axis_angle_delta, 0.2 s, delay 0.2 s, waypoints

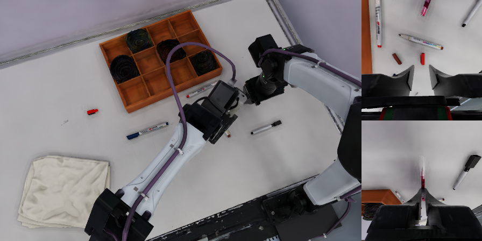R 339 -294 37, 3 -11 -99, -100 -1 -3, 9. L 290 -131 55, 18 -34 -92, -89 -46 0, 42. Camera 152 4 755, 26 -9 -96, -34 -94 0

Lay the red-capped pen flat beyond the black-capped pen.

right position: -0.4 -1.2 -1.5; rotation: -0.95 0.31 0.02 5.2; gripper: 0.0
left position: -0.2 -0.2 -0.1; rotation: -0.50 0.18 -0.84 1.0; gripper: 4.3
